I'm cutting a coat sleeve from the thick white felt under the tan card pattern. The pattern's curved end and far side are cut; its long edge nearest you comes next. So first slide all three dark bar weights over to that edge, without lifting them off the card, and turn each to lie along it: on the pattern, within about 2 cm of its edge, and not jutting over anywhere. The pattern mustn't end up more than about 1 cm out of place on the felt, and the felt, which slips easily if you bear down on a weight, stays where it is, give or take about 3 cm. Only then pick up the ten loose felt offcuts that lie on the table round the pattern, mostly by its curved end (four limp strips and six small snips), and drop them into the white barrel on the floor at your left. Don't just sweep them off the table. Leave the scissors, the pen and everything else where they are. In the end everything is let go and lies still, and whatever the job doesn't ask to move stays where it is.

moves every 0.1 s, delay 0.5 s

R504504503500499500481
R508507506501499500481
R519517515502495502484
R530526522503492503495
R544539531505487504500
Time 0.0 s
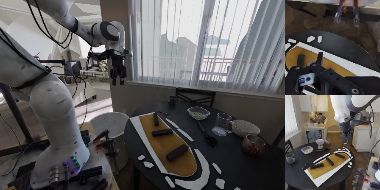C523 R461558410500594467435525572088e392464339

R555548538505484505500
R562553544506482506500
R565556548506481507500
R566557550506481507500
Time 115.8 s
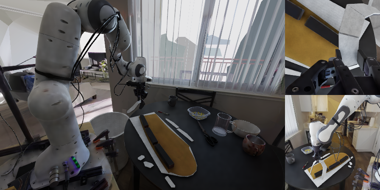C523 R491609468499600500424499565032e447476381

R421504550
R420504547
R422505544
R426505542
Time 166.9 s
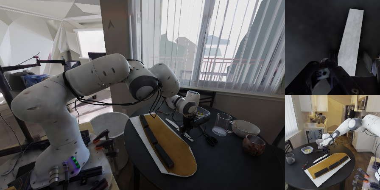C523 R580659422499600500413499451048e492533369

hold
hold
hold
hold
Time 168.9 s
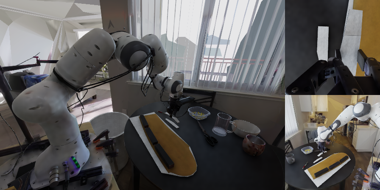C523 R554630444498600501413499450033e481504372

R423492539500502496490
R424493539500502496490
R424493538500502496490
R424494538500502496490
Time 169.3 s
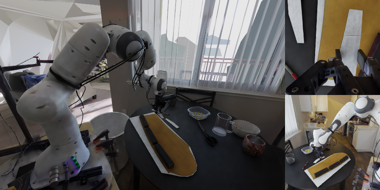C523 R527631458497600501413497450033e474497379

R425494539500501496490
R425494539500501496490
R426494540501502497490
R426494540501502497490
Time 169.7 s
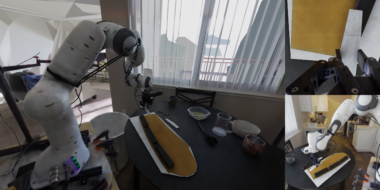C523 R502631473496600500413497451033e466494387

R427495541501502497490
R427495543501502497490
R430497542500502497490
R433500541500502497490
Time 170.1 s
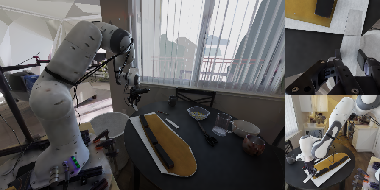C523 R475630486497600499413497450033e458493395

R451502533499502497490
R468504526499502498490
R489505517499502498490
R504505511499502498490
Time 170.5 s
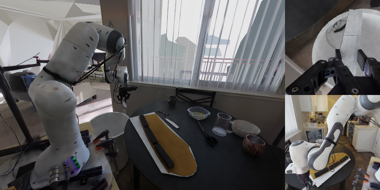C523 R450629498497600500413498450033e448493402

R510504507499502498490
R510503505499502498490
R509502505499502497490
R508502504499501497490
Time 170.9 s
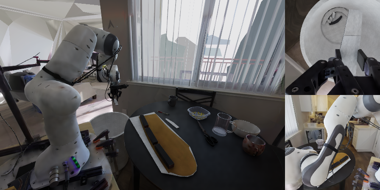C523 R431628506498600501413498450033e441495408

R506502504
R503502503
R501502502
hold
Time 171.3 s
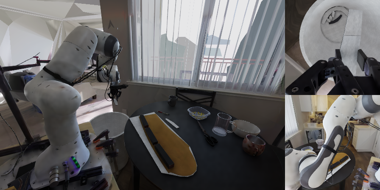C523 R431628507498600500413498451033e441497409

hold
hold
hold
hold
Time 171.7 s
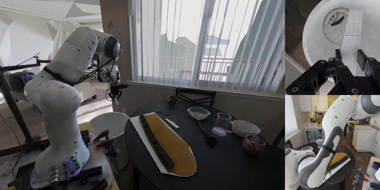C523 R433629508500600500413500451033e441498410

hold
R501499499
hold
hold
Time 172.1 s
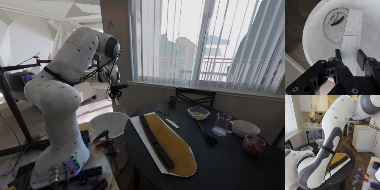C523 R432629508500600500413500452033e441498410

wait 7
R508499496500500500540
R515499493500500500540
R536500485501500500540
R554501478501500501535
R571502469501499501525
R581503465501499502515
R582504463502498502506
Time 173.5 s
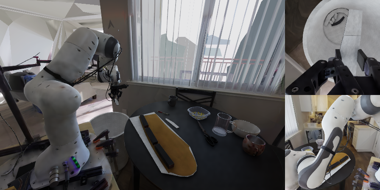C523 R433629508500600500412500452037e442498410

R580504463503498502500
R577504464503498502500
R575504466503498502500
R575503467503498502500
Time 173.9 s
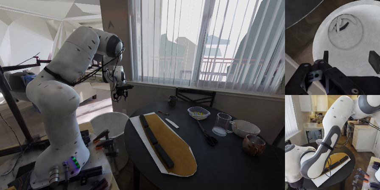C523 R450630503502600498412500453074e447497407

R575504469503498502500
R576505472503498503500
R577506474504498503500
R577509476503498503500
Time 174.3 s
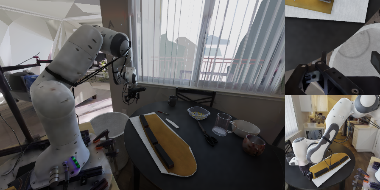C523 R478631492502600498411500454077e457497399

R578512477503498504500
R578514477502498504500
R580515478502499504500
R581519479503499504500
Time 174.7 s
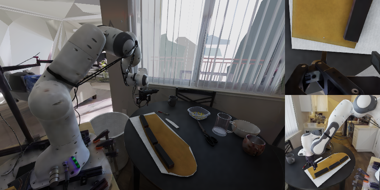C523 R503631480503600498412501453077e464497392

R581523480503499504500
R575534482503499505500
R569544485503499505500
R549553494503499504500
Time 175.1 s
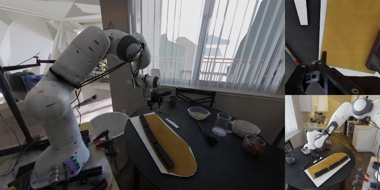C523 R529631469504600498412502453077e472501387

R531558501504499504500
R515554507504499503500
R507547508503499503500
R505536508503499502500
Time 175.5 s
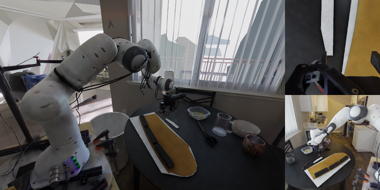C523 R553634459503600497412501453077e480511384

R505529507503499501500
R505523506
R505520504
R504519503
